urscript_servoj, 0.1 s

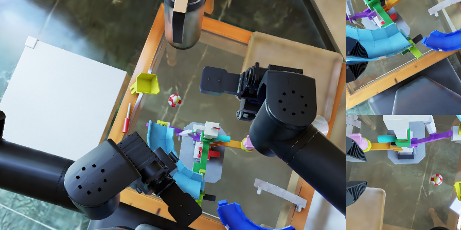R joints -42 -25 74 -90 31 51 72, 407 -84 206, 0 5 -100, 99 15 1, 31. L joints -28 39 -89 -126 -51 55 -74, 184 44 216, -5 -14 -99, -85 52 -3, 4. Camera 172 16 1086, 18 6 -98, 31 -95 0
servoj([-0.7396, -0.4392, 1.2989, -1.5781, 0.5347, 0.8975, 1.2649]) # right
rq_move(171) # right
servoj([-0.4816, 0.6809, -1.5478, -2.2050, -0.8848, 0.9578, -1.2965]) # left
rq_move(246) # left

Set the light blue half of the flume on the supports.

rq_move(170) # right
servoj([-0.4834, 0.6816, -1.5465, -2.2033, -0.8889, 0.9618, -1.2958]) # left
rq_move(255) # left
